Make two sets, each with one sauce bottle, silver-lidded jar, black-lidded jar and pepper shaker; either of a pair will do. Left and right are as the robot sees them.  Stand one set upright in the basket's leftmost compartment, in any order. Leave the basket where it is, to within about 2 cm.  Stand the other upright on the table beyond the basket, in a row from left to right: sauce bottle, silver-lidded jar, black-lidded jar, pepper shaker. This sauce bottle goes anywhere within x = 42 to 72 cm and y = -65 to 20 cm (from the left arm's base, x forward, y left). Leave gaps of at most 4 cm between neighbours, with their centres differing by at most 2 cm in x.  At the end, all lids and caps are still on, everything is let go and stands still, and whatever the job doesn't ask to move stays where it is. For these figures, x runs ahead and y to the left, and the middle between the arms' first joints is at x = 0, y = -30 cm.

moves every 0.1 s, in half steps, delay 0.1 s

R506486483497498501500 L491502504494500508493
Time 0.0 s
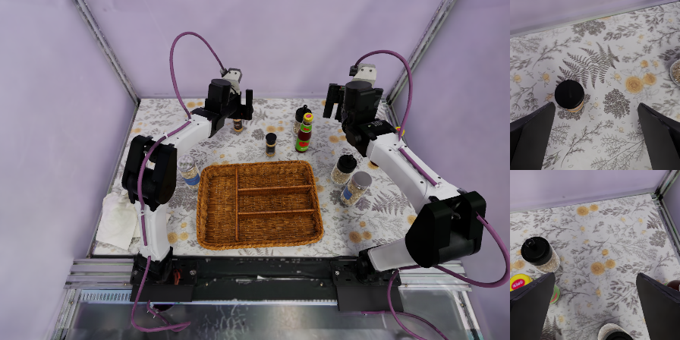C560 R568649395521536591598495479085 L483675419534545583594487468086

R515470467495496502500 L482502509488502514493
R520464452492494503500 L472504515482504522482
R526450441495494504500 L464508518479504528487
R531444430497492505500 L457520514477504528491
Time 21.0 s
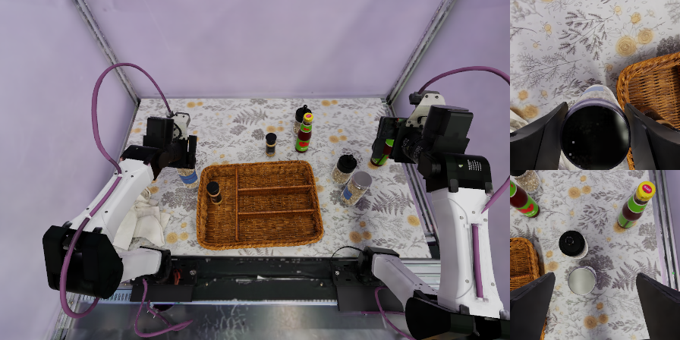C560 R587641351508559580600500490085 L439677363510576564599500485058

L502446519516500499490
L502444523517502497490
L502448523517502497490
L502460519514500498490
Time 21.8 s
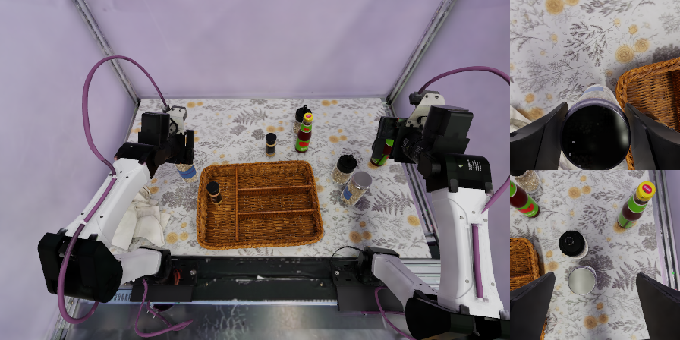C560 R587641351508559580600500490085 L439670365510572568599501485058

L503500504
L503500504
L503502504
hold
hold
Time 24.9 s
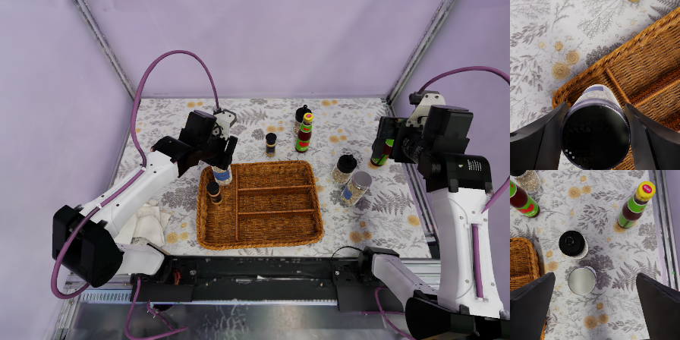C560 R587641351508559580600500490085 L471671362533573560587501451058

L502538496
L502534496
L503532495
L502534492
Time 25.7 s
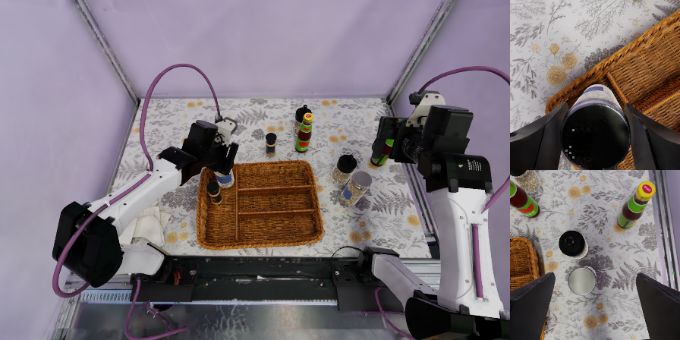C560 R587641351508559580600500490085 L472678363534570562587501451058

L498530490
L497526489
L497524487
L496524487495498502490
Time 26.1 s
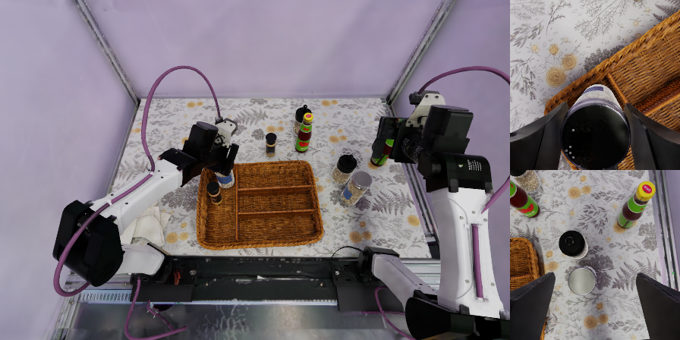C560 R587641351508559580600500490085 L472679363535570563587501451058

L497524485494498504490
L496522487494498504490
L498514490
L496508495
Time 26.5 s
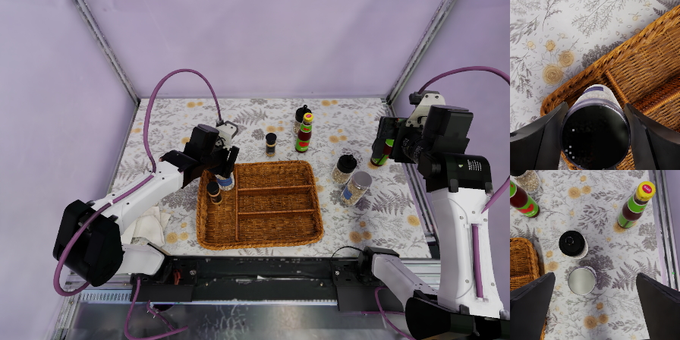C560 R587641351508559580600500490085 L472682362535571561587500451058

L495504497
L496502500
hold
hold
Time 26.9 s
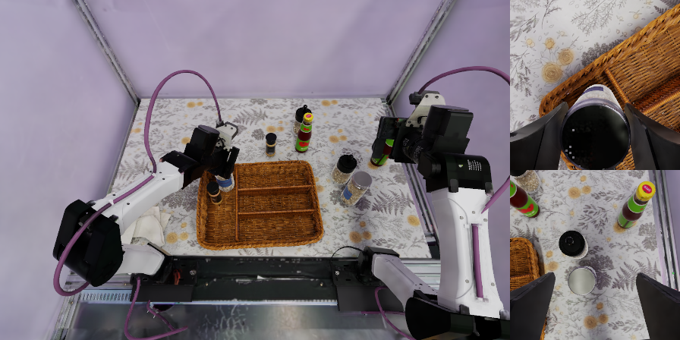C560 R587641351508559580600500490085 L472682362534571561587500451058

hold
hold
hold
hold
hold
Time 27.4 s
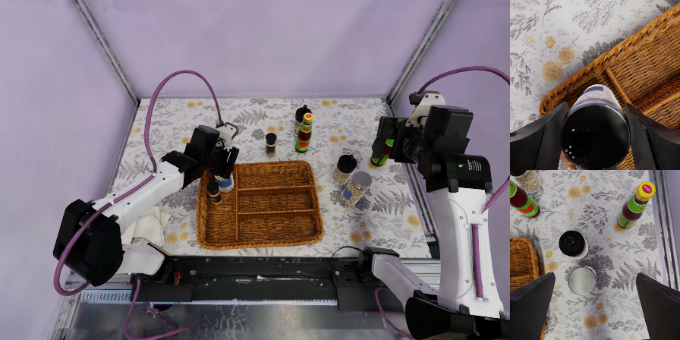C560 R587641351508559580600500490085 L471683362533572561588501452058

L500498500501500498516
L502498501501500498516
L502498501501500498514
hold
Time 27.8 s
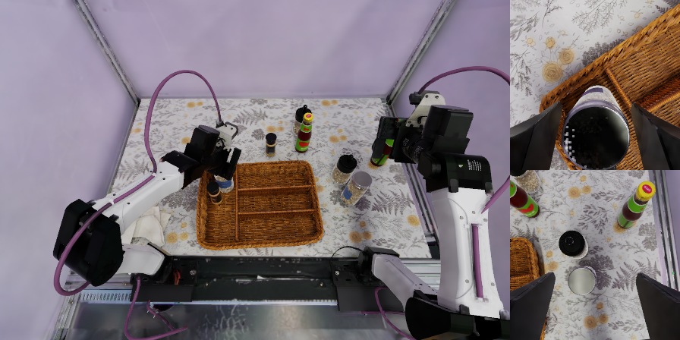C560 R587641351508559580600500490085 L472682362533571561588501452072

L497502496
L497502496
L497502496
L502478496
L504454497
L511436501500504500500
L515426505
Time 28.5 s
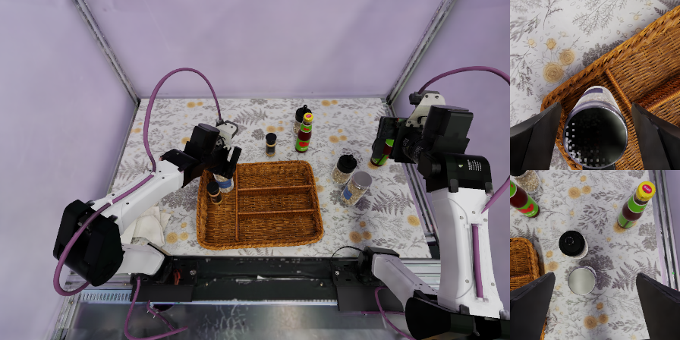C560 R587641351508559580600500490085 L472679362534571562588500452073

L524436506503506499500
L533446506500508500500
L546458512500512500500
L554466521500512500500
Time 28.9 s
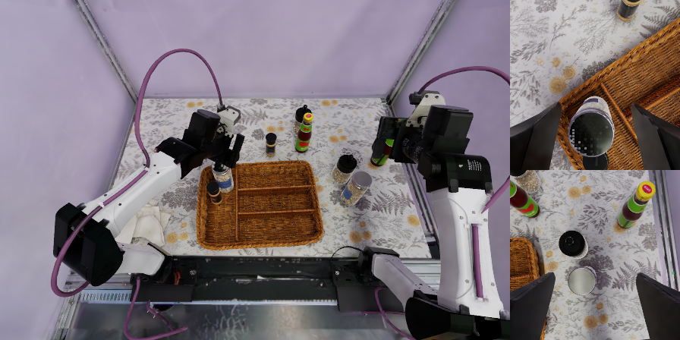C560 R587641351508559580600500490085 L476667365537567565587500450073

L561478526501512498500
L567482527503512499500
L571482532505512498500
L576478536507512495500
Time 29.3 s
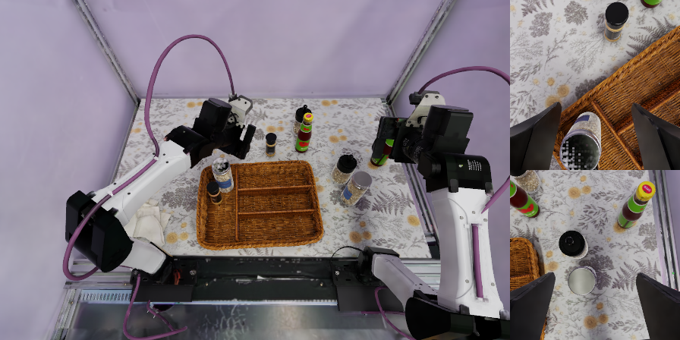C560 R587641351508559580600500490085 L486662370541564564584501445073

L577478542510512494494
L578476544511510492494
L582476546511510492493
L585478545512510490500
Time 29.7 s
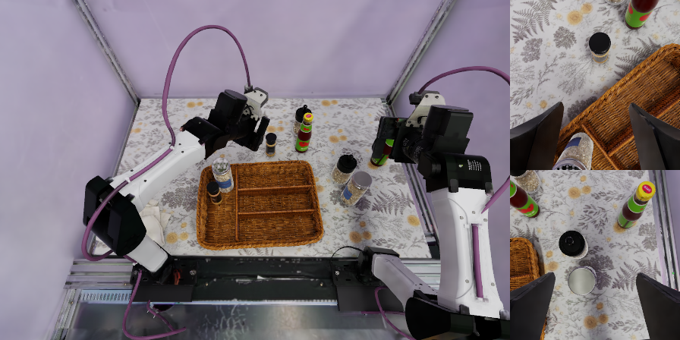C560 R587641351508559580600500490085 L497659376546561564581501441067

L585480545512510490495
L585482545512510490500
L585484548513510488495
L585484548513508488500
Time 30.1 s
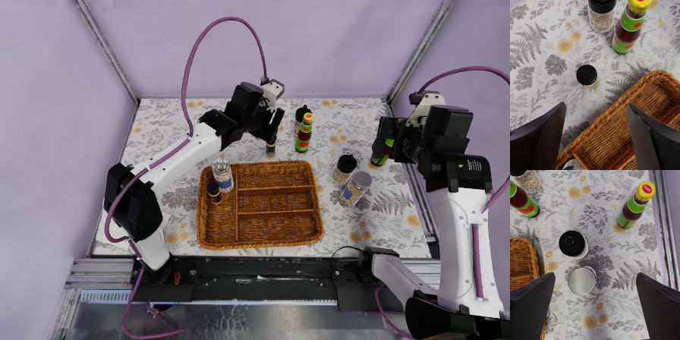C560 R587641351508559580600500490085 L509656382551556565578501438062

L586486546513508488500
L587486545513508488500
L586494544513508488500
L579502543512508490500
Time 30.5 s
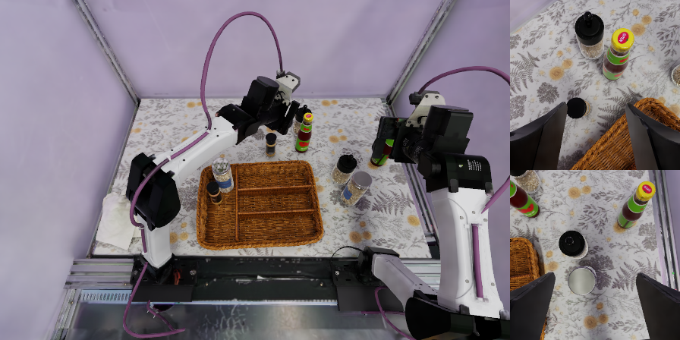C560 R587641351508559580600500490085 L521655389557550566576501435060

L558504532509506491500
L551508528508504493500
L546506524508504493500
L550500525509504491500
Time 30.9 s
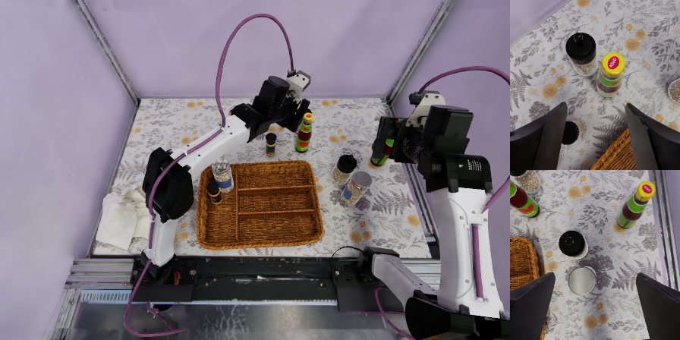C560 R587641351508559580600500490085 L529657394559546566574501433060

L549502523508504493500
L535502515505504494500
L529502515505502496500
L525500513505502496500
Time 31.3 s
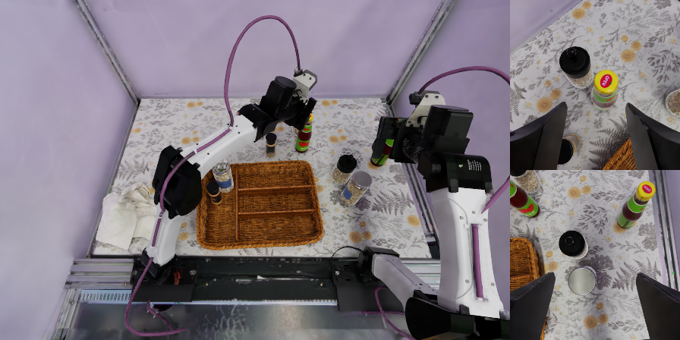C560 R587641351508559580600500490085 L534658396561543566573500432060

L527500514505502496500
L529504515505502496500
L528508512505502496500
L529508513505502496500
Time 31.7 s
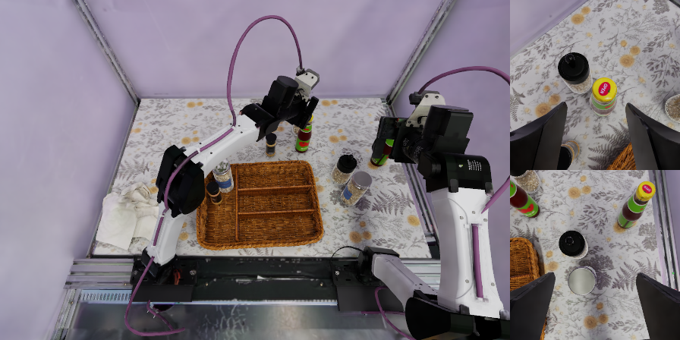C560 R587641351508559580600500490085 L536658398562541566573500431060

L524506510
L518500509
L512498506
L511498505
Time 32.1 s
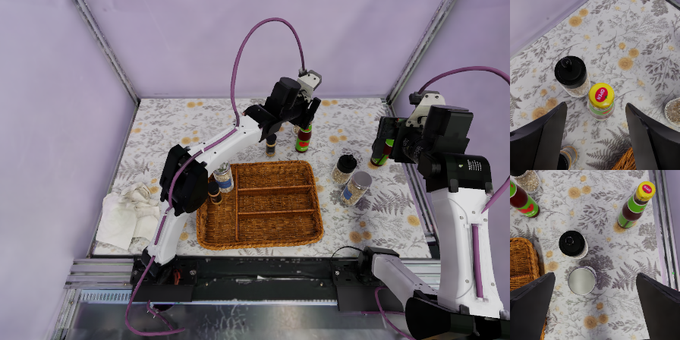C560 R587641351508559580600500490085 L538659398563541566572500431060

L511498505
L511498505
L509500505
L507502504
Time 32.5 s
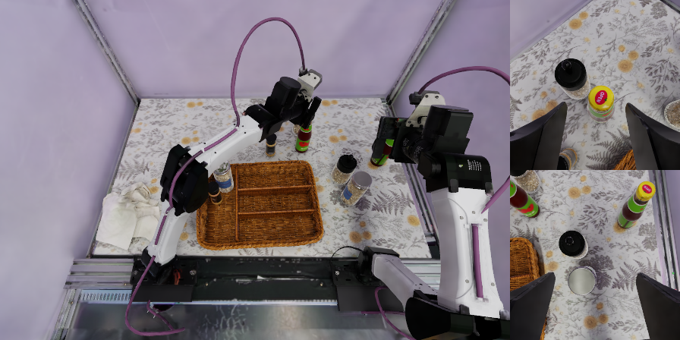C560 R587641351508559580600500490085 L539658399563539567572500431060

L504502502
hold
hold
hold
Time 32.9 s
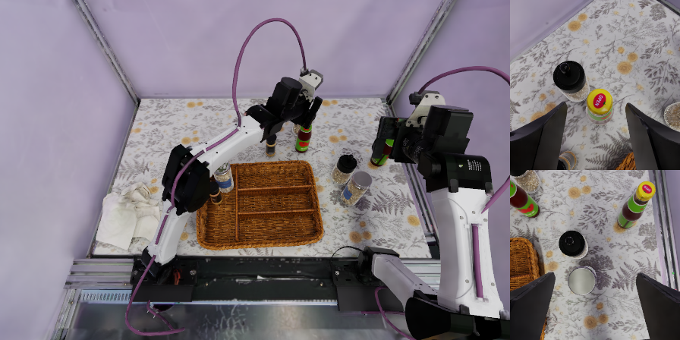C560 R587641351508559580600500490085 L540659399564539567572500431060

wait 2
L506516505
L514534512
L523554521
L528568523
L528566523
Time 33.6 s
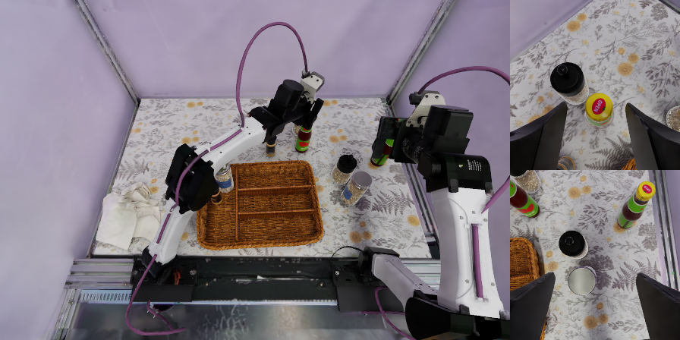C560 R587641351508559580600500490085 L542663401564539566572500431060

L527554523
L522530518
L519514516
L511500510504500497494
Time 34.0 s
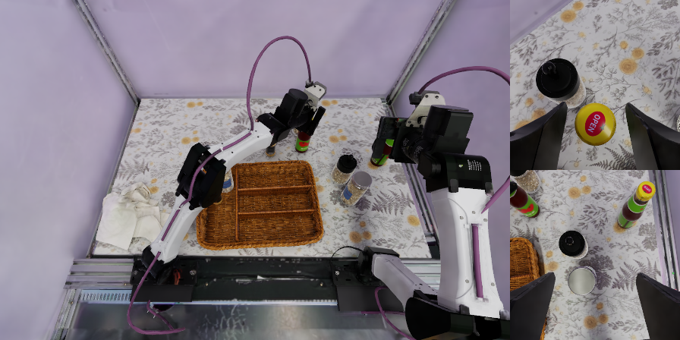C560 R587641351508559580600500490085 L546674404563541566572500431060

L505494507504500497494
L503494504503500499490
L501496503501500498493
L499498502501500498489
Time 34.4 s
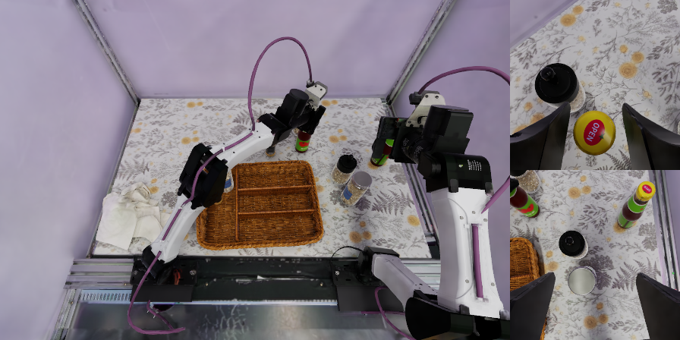C560 R587641351508559580600500490085 L547674405564540566572500431051

L500500500500500500493
L500502500500500500471
L498504499500500500475
L498504499500500500482
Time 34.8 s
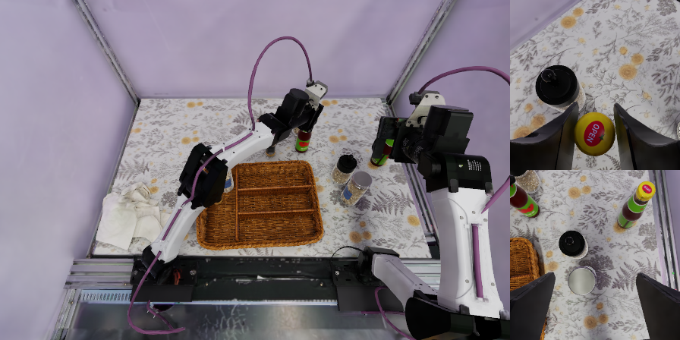C560 R587641351508559580600500490085 L547673405564539567572500431033

L498504499500500500488
L498504499499500502488
L498504499499500502488
L498482499
L498462499
L498446499
L498432499
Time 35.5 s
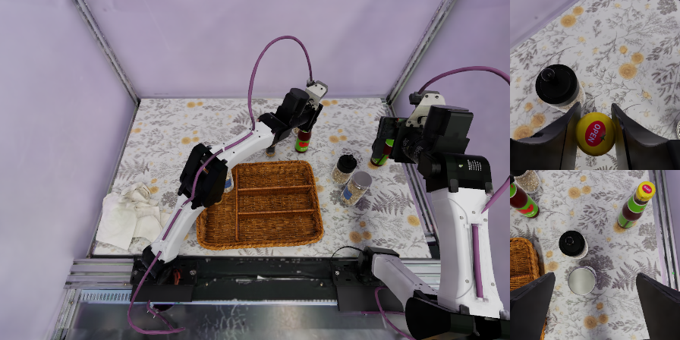C560 R587641351508559580600500490085 L547674405563541566572500431030

L498432499
L501432503508500493490
L504430505512500490490
L504430505512500490490
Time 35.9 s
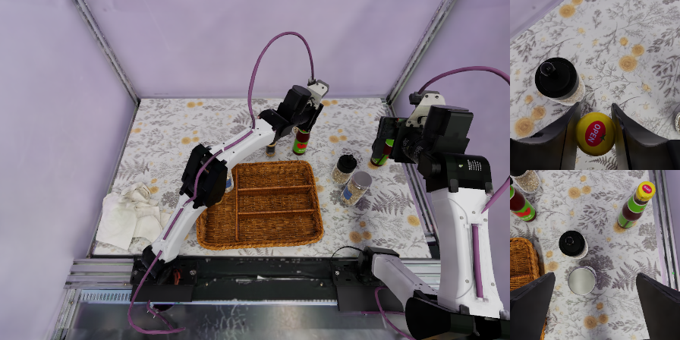C560 R587641351508559580600500490085 L546674404561546564572500431030

L504430505512500490490
L504430506512500490490
L504432506512500490490
L505432507513500488490
L508436506513502488490
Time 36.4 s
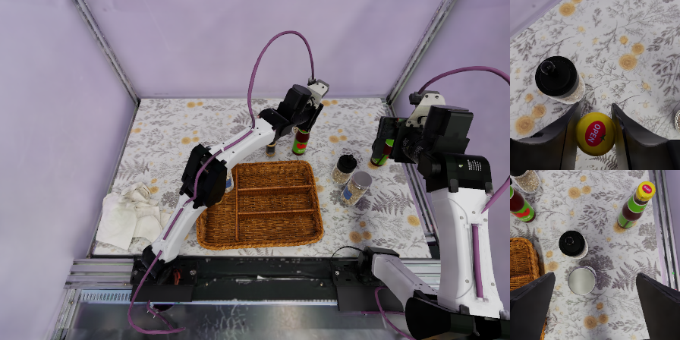C560 R587641351508559580600500490085 L546673404561546564572500431030

L506444505512500490490
L506450505509500491490
L505454503509500491490
L503460504508500493490
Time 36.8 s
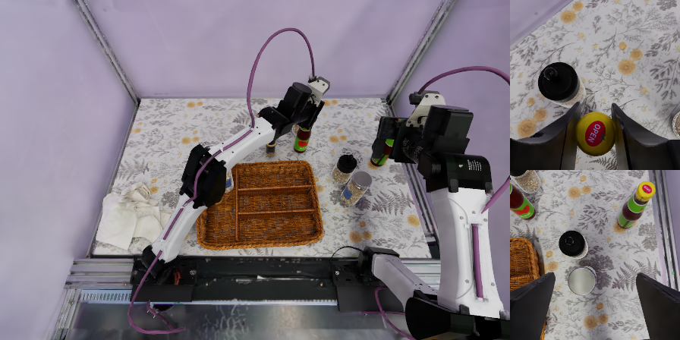C560 R587641351508559580600500490085 L546670404562544565572500431030

L502472501505500494490
L498482499
L498490499
hold
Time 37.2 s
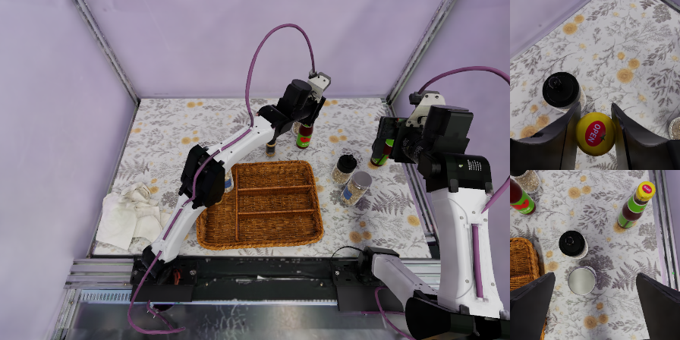C560 R587641351508559580600500490085 L547665405564539566572500431030

L499510497
L499518497
L496522498
L496520498
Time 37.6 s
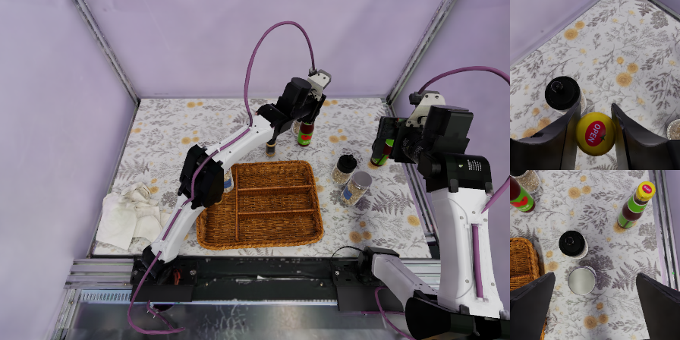C560 R587641351508559580600500490085 L547663405564538567572500431030

L498520499
L501510498
L501504498
L500504500
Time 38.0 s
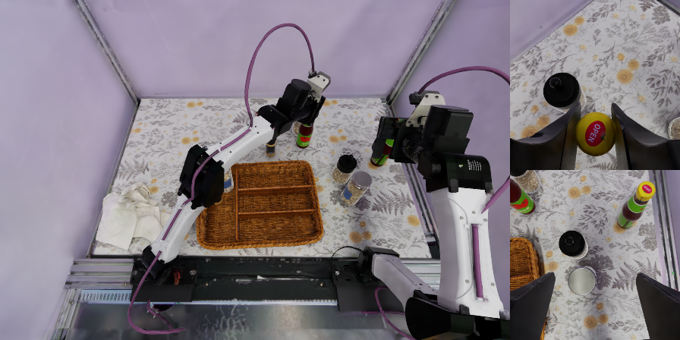C560 R587641351508559580600500490085 L547665404564539567572500431030

L500504500
L481494511499498502490
L463484519499494502490
L448482527499490502490
L433482535499488502490
L415482544499484502490
L406488548500484500490
L405492550500482500490
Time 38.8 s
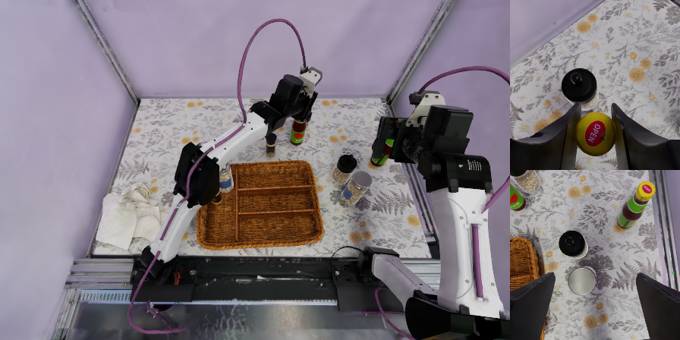C560 R587641351508559580600500490085 L539664409560540569576500435030

L409496550500484500490
L416494549503484499490
L419494549504484497490
L420498547504484497490
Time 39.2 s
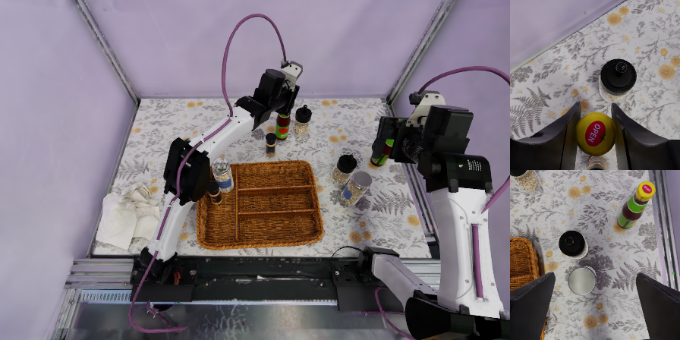C560 R587641351508559580600500490085 L525665416553542574581500442030

L419500549505484498490
L443496536506488496490
L447500534506490496490
L453500530505492498490
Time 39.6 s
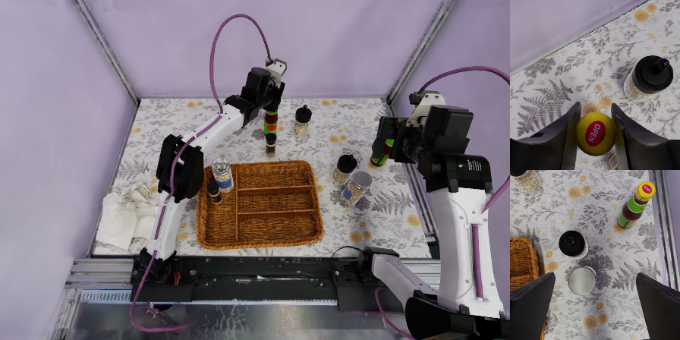C560 R587641351508559580600500490085 L514668422547542578586500448030

L457500527505492498490
L467494521505494498490
L469498520505494498490
L473502518504496497490
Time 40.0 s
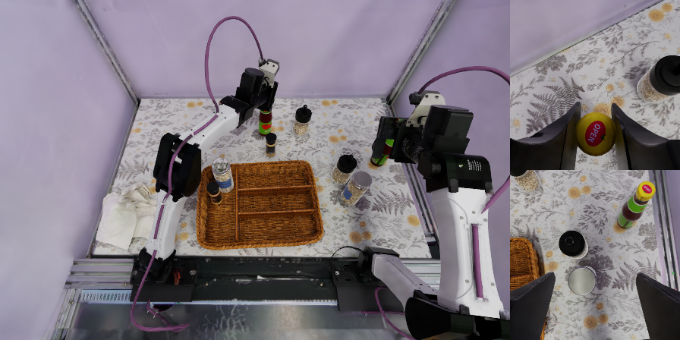C560 R587641351508559580600500490085 L509670425544542579587500451030

L474504516504496497490
L477502515504496497490
L480502512
L487502509
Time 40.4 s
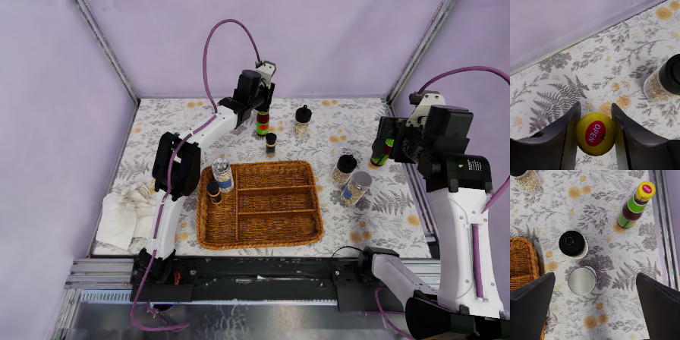C560 R587641351508559580600500490085 L507672426543542580588500453030

L491504509
L492508507
L492506507
L492502507
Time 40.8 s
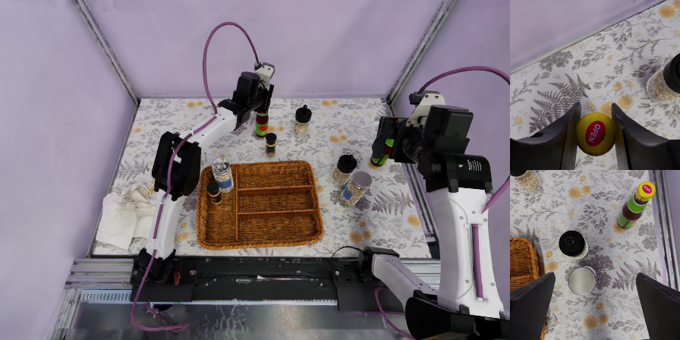C560 R587641351508559580600500490085 L506674426543541580588500453030

L493502505
L491502504
L491502504
L491502504
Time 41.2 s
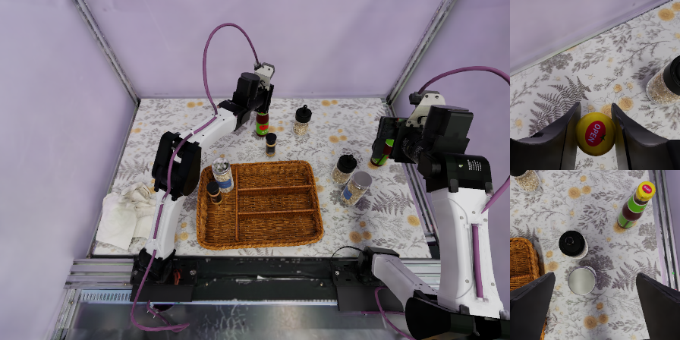C560 R587641351508559580600500490085 L506674427543540581588500453030

L492502503
L495502502
hold
hold
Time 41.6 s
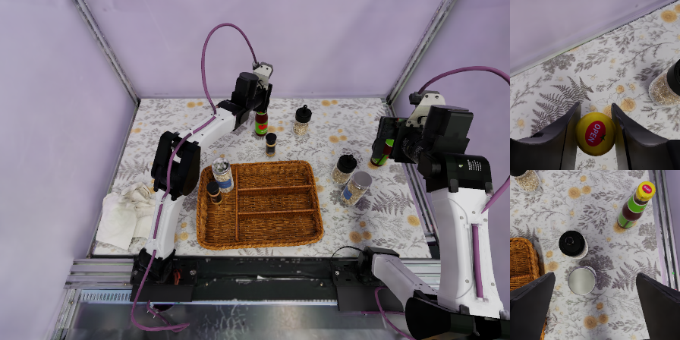C560 R587641351508559580600500490085 L505674427542540581589500454030

hold
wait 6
R491514509490496502500 L501502498499500502518
R480528517481492502500 L501502498499500502518
R473546522472490502500 L501478498499500502516
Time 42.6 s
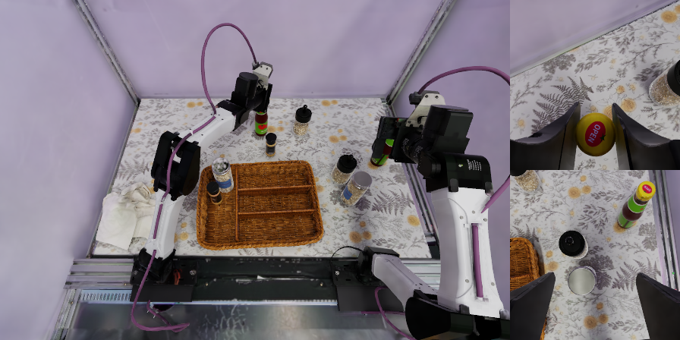C560 R587641351508560579600500490085 L505672428543538582589500454039

R469554522470488502500 L498476495494500504500
R467566521468488502500 L498482495487500507500
R469566516470488501500 L494486490481500511500
R467568517470488501500 L485498481476500512500
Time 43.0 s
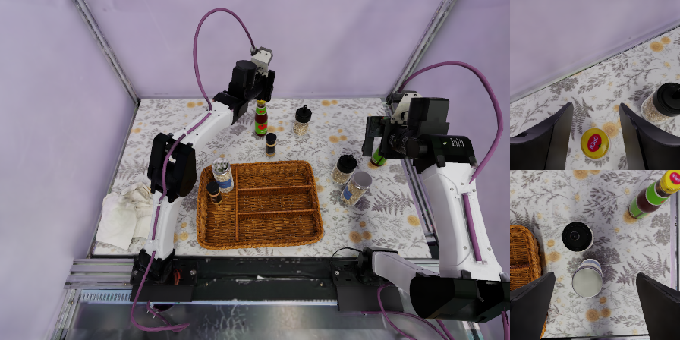C560 R583650356503572569600500496085 L506656429545528585589500454047

R467574517470490501500 L475514474474500516500
R468578515469490500500 L457540460469498516500
R470580514469490500500 L445550454469496518500
R474574511471492499500 L432556443469496516500
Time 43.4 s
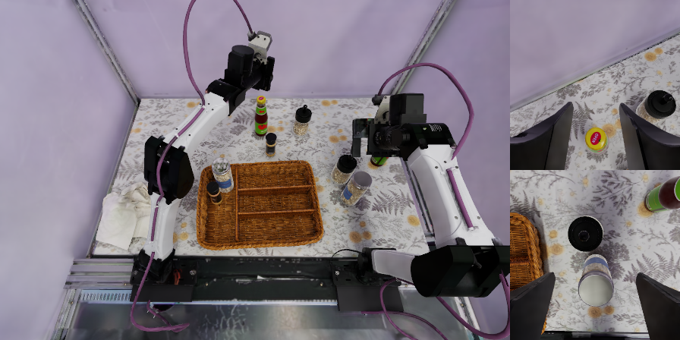C560 R579660359499581559600500502085 L504643426544527585589500454047

R475568510474492498500 L427564436469496516500
R480544503483494498500 L426578433467496517500
R487526500491496500500 L429582437467498517500
R495510497 L431588438467498517507
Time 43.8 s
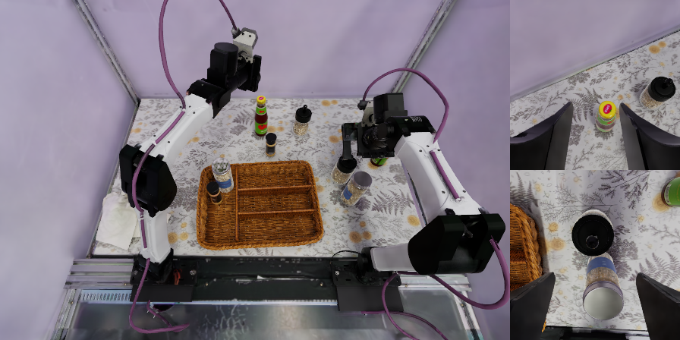C560 R576669361497587549600500505085 L493636417541529586590500457047

R496506495 L429594437467498517507
R496508495 L428596434465496516509
R496508494 L430594435466496514505
R496508494 L430594435466496514508
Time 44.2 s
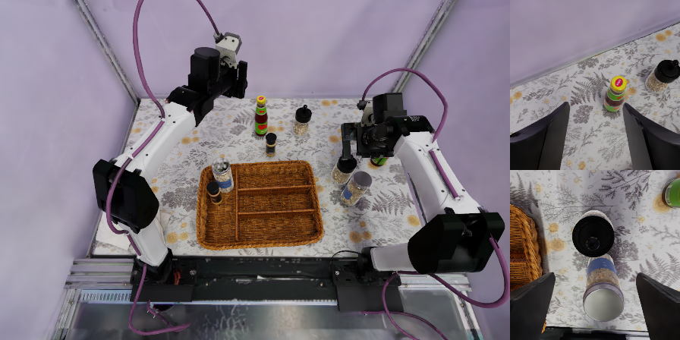C560 R576669362497587549600500505085 L482634407538531587591501459056

R496508494 L430596435466496514505
R496506495 L430600435463496515508
R496504495 L430600435463496515505
R497502496 L433602434463494515508
